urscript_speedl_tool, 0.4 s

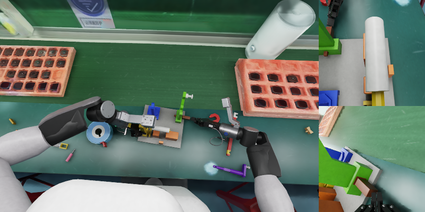R 168 815 215, -81 44 39, 57 75 33, 0. L -72 770 150, 48 87 -8, -18 0 -98, 20. Camera 841, 0 94 33, 100 0 0

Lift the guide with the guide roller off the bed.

speedl(in_tool([0.000, 0.000, 0.000, 0.00, 0.00, 0.00]), a=5) # right
rq_move(255) # right
speedl(in_tool([-0.028, -0.002, -0.014, 0.02, 0.00, 0.01]), a=5) # left
rq_move(238) # left
